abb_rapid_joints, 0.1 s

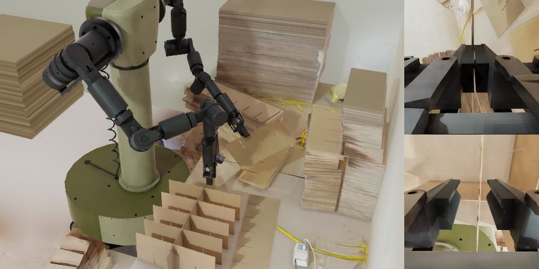R joints -47 83 39 -73 38 95 44, 405 -152 185, 2 6 -100, 3 -100 -6, 29. L joints -80 -69 147 -98 59 23 23, 458 134 221, 73 -53 -42, -31 29 -90, 1. Camera 873 -1534 1388, -28 78 -56, 94 34 0
T_ROB_R: MoveAbsJ [-47.1,83.3,39.3,-73.5,37.6,94.9,44.0], vmax, fine, tool0;
T_ROB_R: g_MoveTo 28.7;
T_ROB_L: MoveAbsJ [-80.1,-68.6,146.8,-97.6,59.2,22.9,23.1], vmax, fine, tool0;
T_ROB_L: g_MoveTo 1.4;

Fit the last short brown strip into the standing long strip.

T_ROB_R: MoveAbsJ [-50.8,72.5,44.2,-87.5,47.8,91.1,40.2], vmax, fine, tool0;
T_ROB_R: g_MoveTo 30.0;
T_ROB_L: MoveAbsJ [-83.9,-66.9,137.5,-92.1,62.7,-2.3,24.8], vmax, fine, tool0;
T_ROB_L: g_MoveTo 0.0;
